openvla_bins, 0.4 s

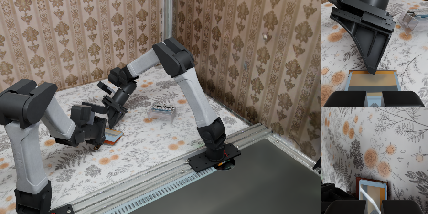R -196 77 1214, -58 81 -4, 27 24 93, 0. L -222 127 1171, 34 -2 94, 92 22 -33, 0. Camera 762, 0 -84 -55

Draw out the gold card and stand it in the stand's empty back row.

129 126 132 128 128 128 0 128 128 128 128 128 128 0
